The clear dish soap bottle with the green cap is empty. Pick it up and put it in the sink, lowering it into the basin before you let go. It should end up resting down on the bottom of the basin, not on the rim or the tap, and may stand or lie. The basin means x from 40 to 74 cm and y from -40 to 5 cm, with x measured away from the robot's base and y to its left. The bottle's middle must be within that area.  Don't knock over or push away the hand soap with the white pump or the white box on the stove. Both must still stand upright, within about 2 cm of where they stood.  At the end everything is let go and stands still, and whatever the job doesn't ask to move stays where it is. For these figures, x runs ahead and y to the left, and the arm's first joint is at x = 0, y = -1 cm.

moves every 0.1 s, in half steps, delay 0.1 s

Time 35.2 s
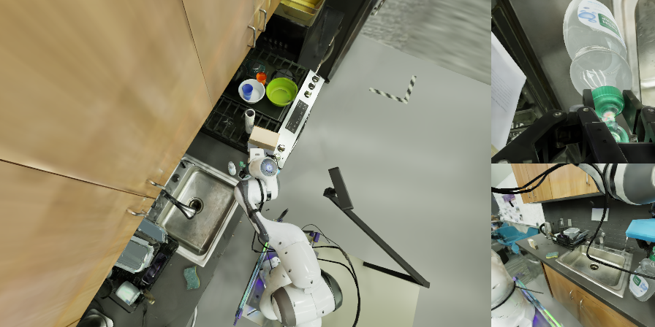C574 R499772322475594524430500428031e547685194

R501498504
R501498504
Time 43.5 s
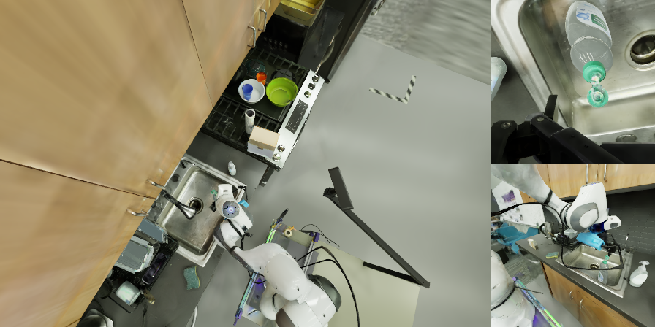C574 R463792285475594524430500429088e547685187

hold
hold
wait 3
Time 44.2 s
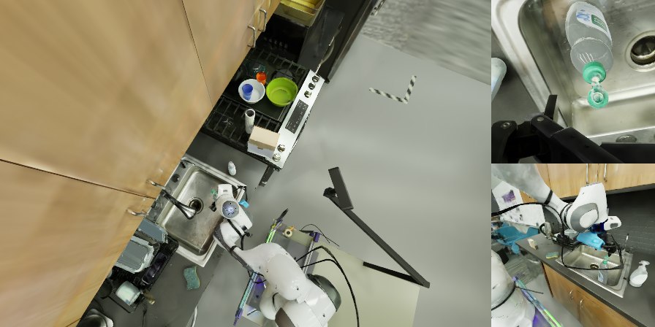C574 R463793285476594524430500428088e547685187

hold
hold
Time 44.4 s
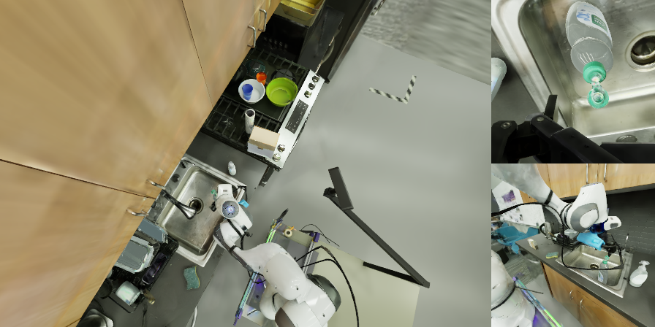C574 R463793285476594524430500428088e547685187

hold
hold
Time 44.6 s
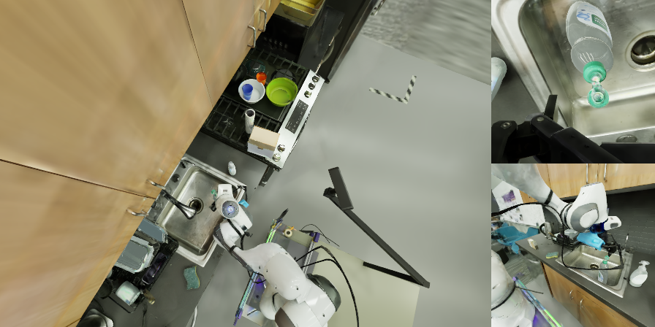C574 R463793285476594524430500428088e547685187

hold
hold
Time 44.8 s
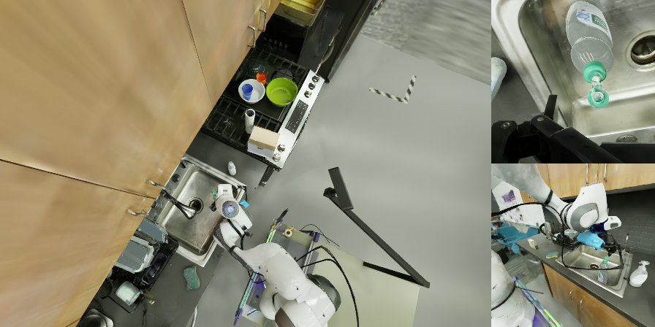C574 R463793285476594524430500428088e547685187

hold
hold
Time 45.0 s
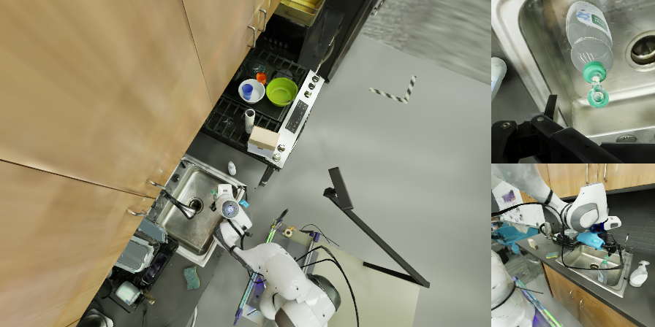C574 R463793285476594524430500428088e547685187

hold
hold
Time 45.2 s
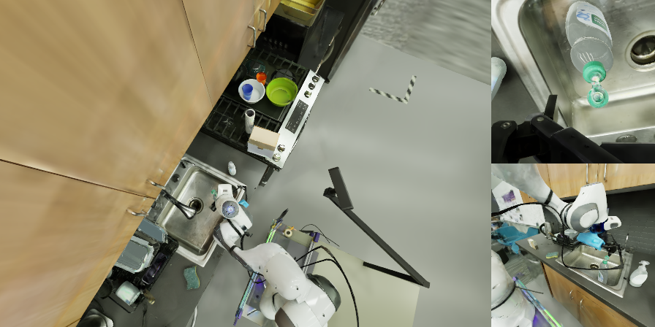C574 R463793285476594524430500428088e547685187

done
